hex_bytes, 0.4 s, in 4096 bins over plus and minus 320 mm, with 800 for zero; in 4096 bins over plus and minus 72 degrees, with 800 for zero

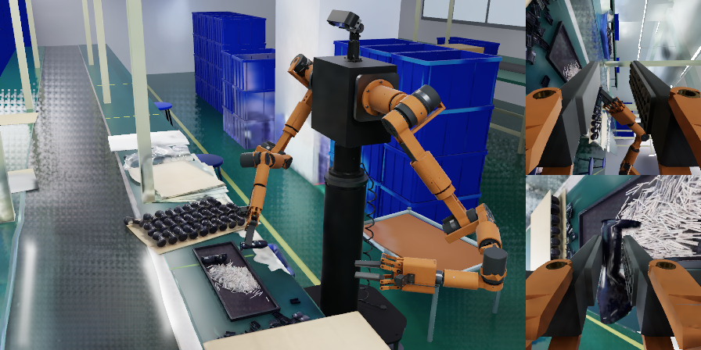R -48 802 1562, -17 62 -76, -22 73 65, 16. L 260 726 1255, -96 5 28, -4 -100 3, 26. Camera 915, 0 34 94, 100 0 0

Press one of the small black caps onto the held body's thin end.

800800800800800800FFF5E4783A388FC5408B39DC
